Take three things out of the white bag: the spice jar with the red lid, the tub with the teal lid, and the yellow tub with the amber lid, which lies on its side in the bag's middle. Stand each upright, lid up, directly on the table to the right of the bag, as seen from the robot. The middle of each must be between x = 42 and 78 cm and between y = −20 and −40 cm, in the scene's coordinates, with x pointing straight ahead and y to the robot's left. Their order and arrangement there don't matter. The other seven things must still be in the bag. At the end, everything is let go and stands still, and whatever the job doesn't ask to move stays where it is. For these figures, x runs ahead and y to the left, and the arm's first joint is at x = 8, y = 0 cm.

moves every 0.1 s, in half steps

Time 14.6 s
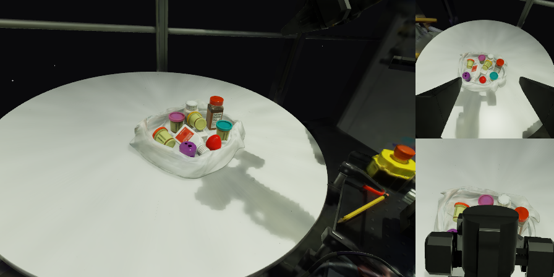C535 R542515364440566546561500579085

R493520516
R485538531500504498500
R473570555497508496495
R465588569497508496495
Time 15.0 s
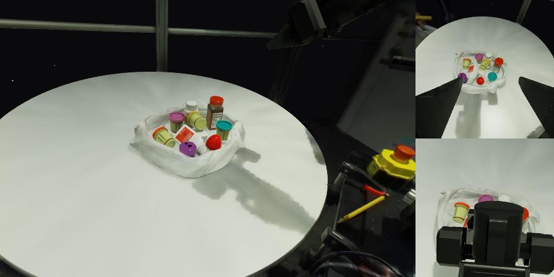C535 R539525372443567547564500577080

R461602580497508496493
R461604580497510496500
R457600581498508498494
R459602580498510498495
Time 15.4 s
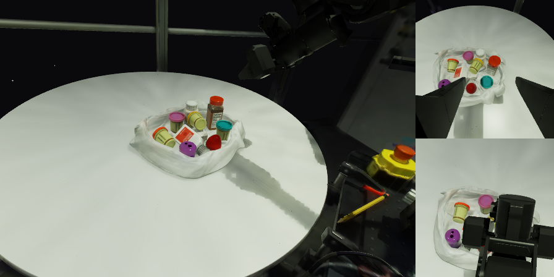C535 R531547388448570549568500573072

R462596576498510498495
R464590573497508496500
R475560553498506498500
R485536533
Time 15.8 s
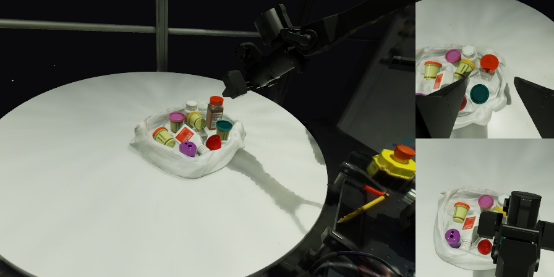C535 R526563399452572550572500570069

R492514514
R497502507
hold
R500496500
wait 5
R486516515
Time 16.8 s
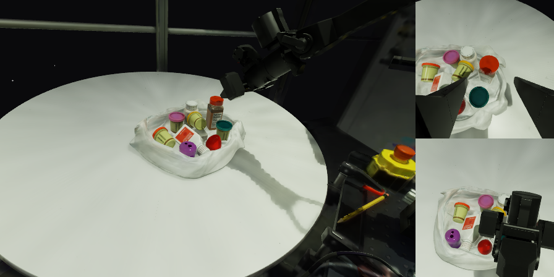C535 R525565401452572550572500569069

R472532527
R465544534
R466546536
R475538531
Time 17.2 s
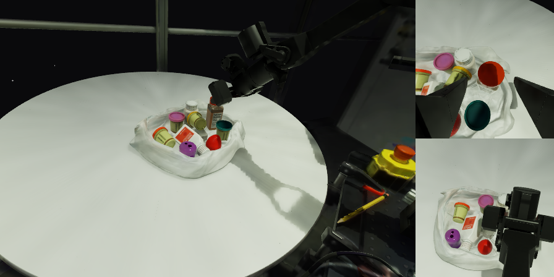C535 R519572407452572550572500569069

R481526520
R486520515
R488518512
R493510507500500500460
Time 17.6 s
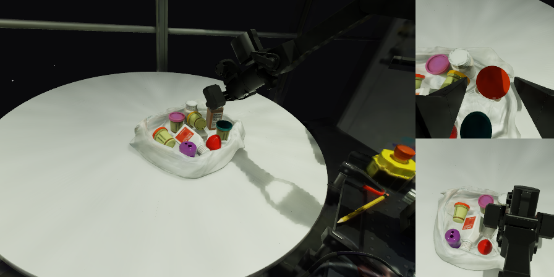C535 R516577410452572550572500569062

R499502504500502500460
R500502500500500498460
R502502502500500498460
R500500500500500500460
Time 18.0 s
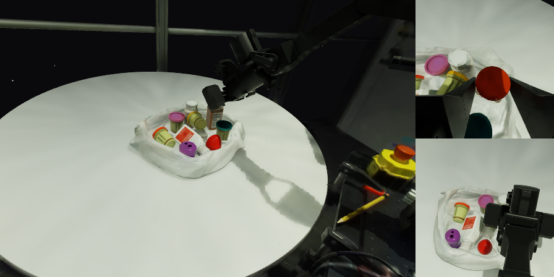C535 R516578410452572550572500569043

R500500500500500500460
R502476500
R500450500
R500420500
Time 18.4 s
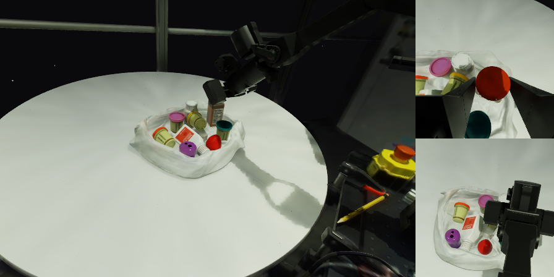C535 R516574410453573549572500569043

R498402500
R498418500
R498438500
R500470500
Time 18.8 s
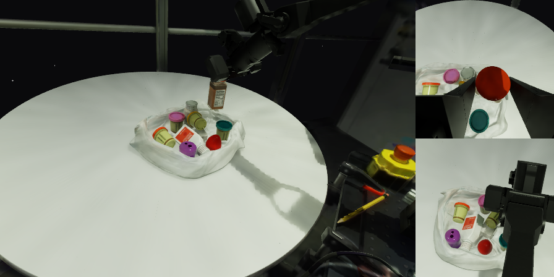C535 R515558411452572550572500569043

R498488500
hold
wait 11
R515502528500506500490
R528502554500512500490
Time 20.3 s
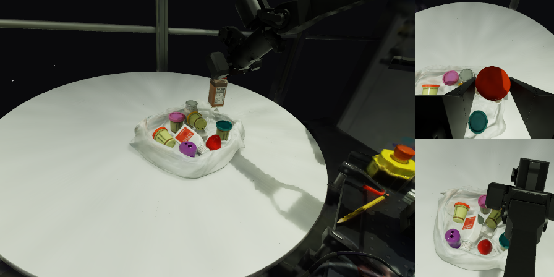C535 R515557412452572550573500569043

R547500593500518500490
R555500616500522500490
R557512620500522500490
R557524616502522500490
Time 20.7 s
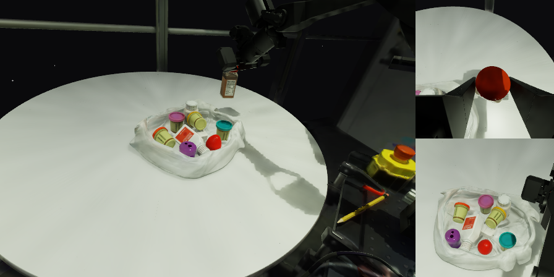C535 R528559436461572557583500556043

R538556581500516502490
R523582549500510500490
R507580519
R503564506
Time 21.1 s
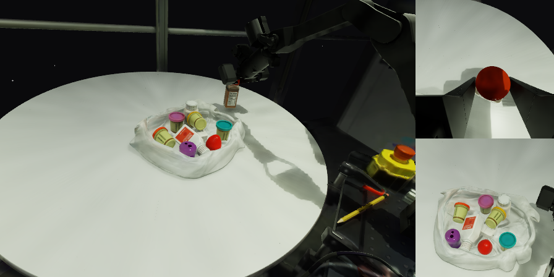C535 R532573445465573559586500551043

R500542500
R500530500
R500516498
R498506498
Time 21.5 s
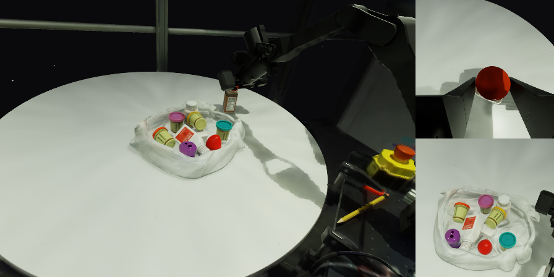C535 R532578445465572560586500551043

hold
R500504498
hold
R500504498
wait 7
R502500500500500500515
R502502500500500500515
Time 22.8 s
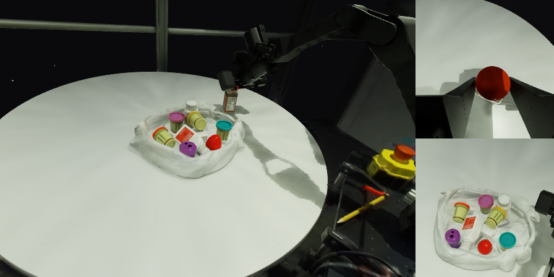C535 R532578445465572560586500551043

R498500500500500500515
hold
R500496502
R502496502
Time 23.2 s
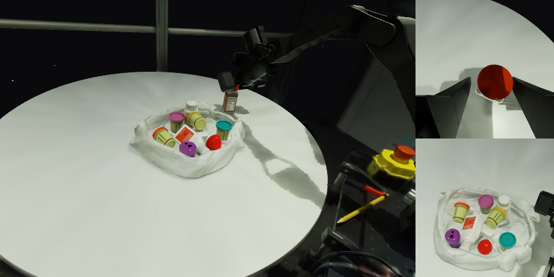C535 R532579444465573559586500551058

hold
hold
R509478484
R520460466
R522452431495496497506
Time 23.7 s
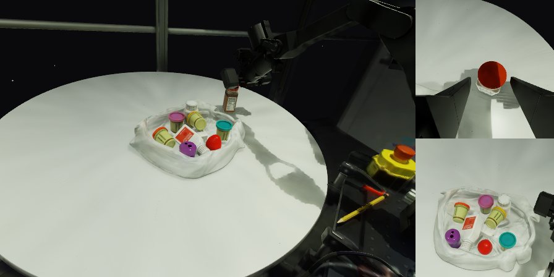C535 R534575441465572560586500550058

R520454405493492493506
R500484382484484489505
R485510377479480483500
R476522372478478481500
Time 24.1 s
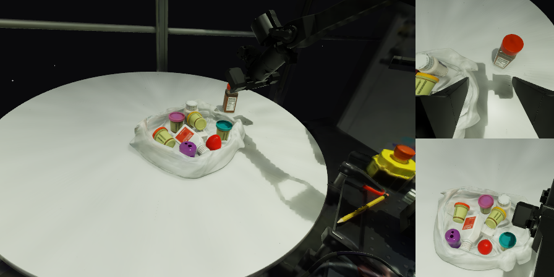C535 R534570417466581547580499560064

R475524370478478481500
R477520380479480483500
R480520386479480483500
R486512419486486488500
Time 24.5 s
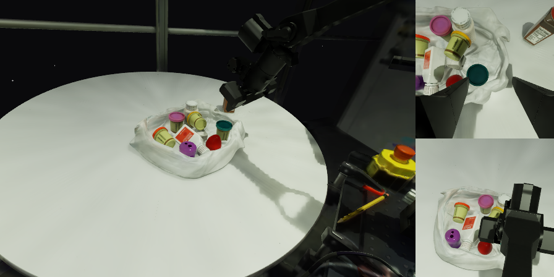C535 R529573394470590531571499571064

R491510447490492492500
R498504478495498495500
R499502492
hold
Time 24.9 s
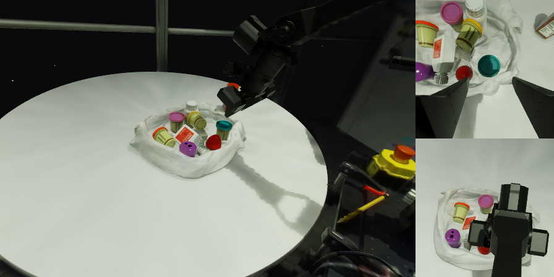C535 R528573389472592527569500573064

hold
hold
R493522507
R484544515
R481558518
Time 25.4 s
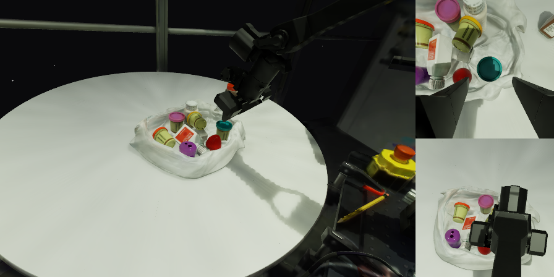C535 R527579390472592527569500572064

R479558518
R482544515
R490532512
R491524508
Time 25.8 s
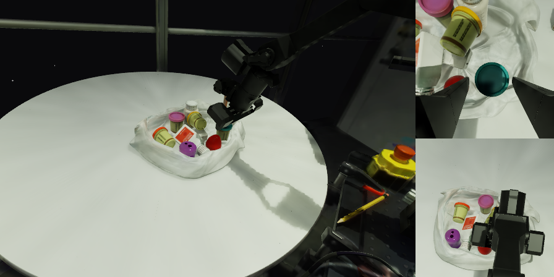C535 R524588393472592527569500572064

R493522505
R494514503500498500460
R498504502500498500460
R500502500500498500460
